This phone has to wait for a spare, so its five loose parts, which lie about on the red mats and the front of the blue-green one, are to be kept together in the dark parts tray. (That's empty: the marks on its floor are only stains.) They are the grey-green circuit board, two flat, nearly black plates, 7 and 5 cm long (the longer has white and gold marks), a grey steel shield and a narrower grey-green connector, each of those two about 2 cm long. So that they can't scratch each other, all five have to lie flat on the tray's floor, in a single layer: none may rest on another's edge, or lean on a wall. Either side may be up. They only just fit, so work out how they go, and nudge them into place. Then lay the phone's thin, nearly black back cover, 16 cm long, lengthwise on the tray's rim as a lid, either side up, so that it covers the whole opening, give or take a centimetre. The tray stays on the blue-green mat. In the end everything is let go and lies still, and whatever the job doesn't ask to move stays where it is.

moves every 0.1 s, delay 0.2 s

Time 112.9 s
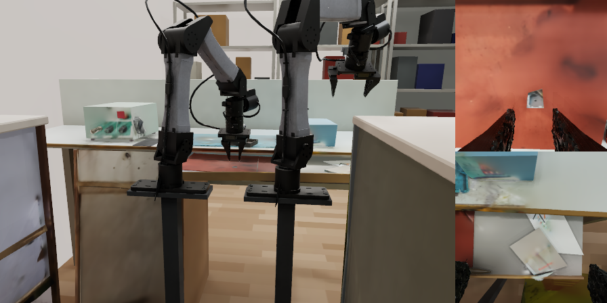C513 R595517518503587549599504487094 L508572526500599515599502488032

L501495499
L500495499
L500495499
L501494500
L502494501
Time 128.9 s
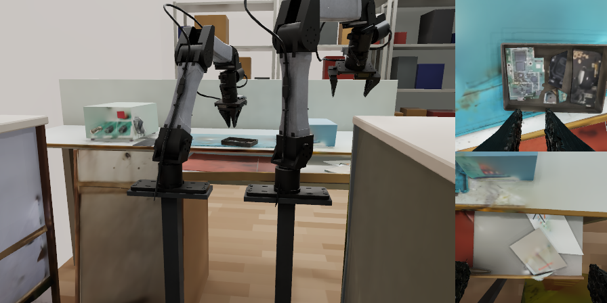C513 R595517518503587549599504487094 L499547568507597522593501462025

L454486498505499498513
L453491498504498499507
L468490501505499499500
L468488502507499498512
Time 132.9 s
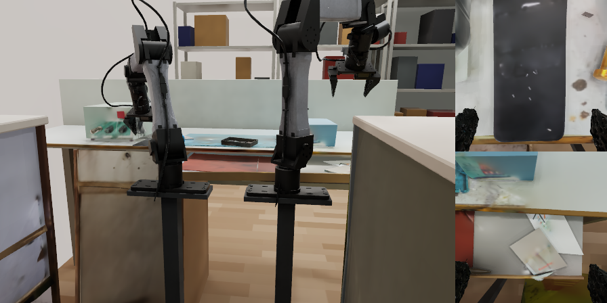C513 R595517518503587549599504487094 L425559571504593536599503483091

L497501502
hold
hold
hold
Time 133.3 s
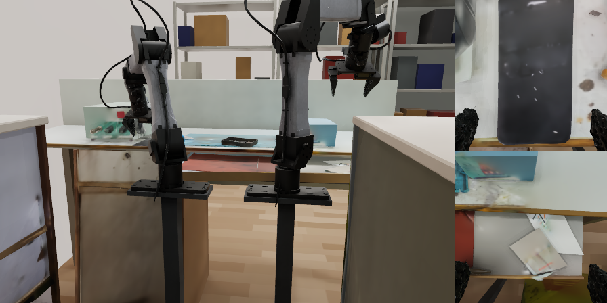C513 R595517518503587549599504487094 L423559571504592538599503483091

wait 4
L502508499498500499500
L502513499497500499500
L503516499497500499500
L503511500
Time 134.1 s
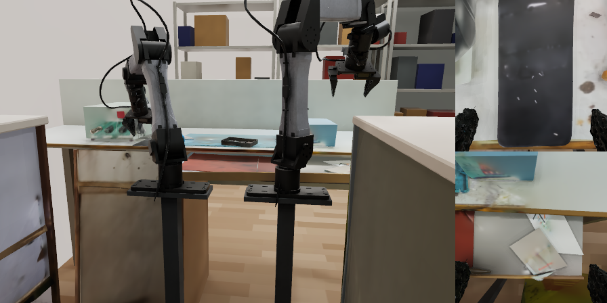C513 R595517518503587549599504487094 L424562571505593537599502483091

L502507501499500500500
L501505503
L501507503499500500500
L501506502
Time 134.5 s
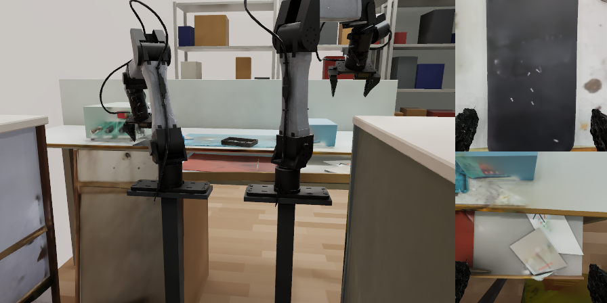C513 R595517518503587549599504487094 L424565571505593535599501483091

L502506501
L502505501499500500500
L502505500
L502505499
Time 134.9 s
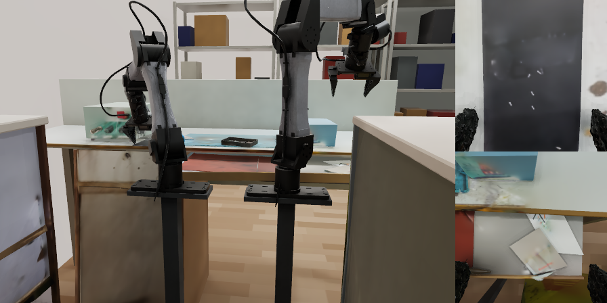C513 R595517518503587549599504487094 L424567571506594534599500483091

L502505499
L502505499
L503505499
L503505499
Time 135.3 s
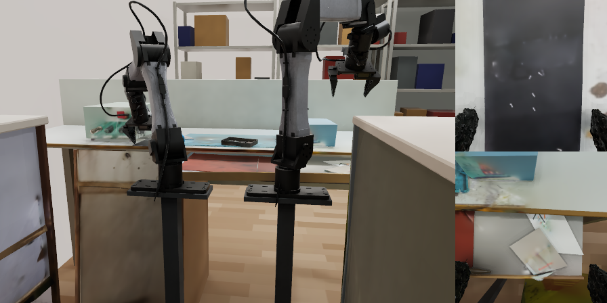C513 R595517518503587549599504487094 L424567571506594535599500483091

L503505499
L502505498498500500495
L501505498498500500495
L501504498498500500494
L501504497498500500494
L501504497498500500494
L501505496497500500494
